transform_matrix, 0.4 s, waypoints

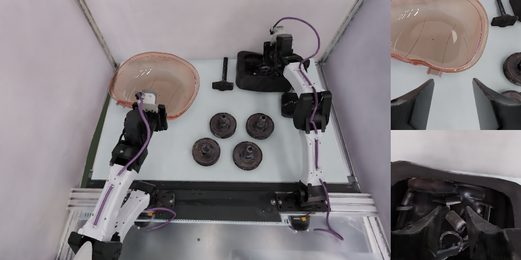R 676 -232 130, 87 9 -49, 10 -99 0, 34. L 280 254 258, 94 -11 -33, -12 -99 0, 56. Camera -156 64 950, 46 6 -88, 2 -100 -6
right matrix: 0.483 0.103 0.870 0.676 0.050 -0.995 0.091 -0.232 0.874 -0.001 -0.486 0.130; gripper: 0.034
left matrix: 0.326 -0.121 0.938 0.280 -0.043 -0.993 -0.113 0.254 0.944 -0.004 -0.329 0.258; gripper: 0.056

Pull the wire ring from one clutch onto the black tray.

right matrix: 0.478 0.113 0.871 0.675 0.055 -0.994 0.098 -0.232 0.876 0.001 -0.481 0.138
left matrix: 0.326 -0.121 0.937 0.280 -0.043 -0.993 -0.113 0.254 0.944 -0.004 -0.329 0.258; gripper: 0.055
